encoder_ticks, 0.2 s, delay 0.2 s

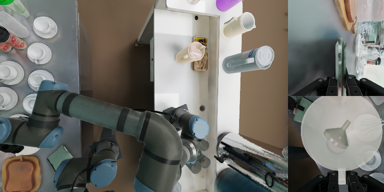R joints 144 -43 61 -111 -76 -74, 306 492 245, -16 20 -97, 79 62 0, 16. L joints 70 -135 -143 -49 55 69, -10 579 38, 84 32 -43, 40 15 90, 12. Camera 353 87 972, -13 -20 -97, -33 -92 23
3687,1554,2746,786,1178,1207,16,2840,507,423,1490,2676,2832,12

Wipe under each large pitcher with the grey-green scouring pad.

3687,1554,2746,786,1178,1207,0,2851,562,431,1429,2685,2839,0
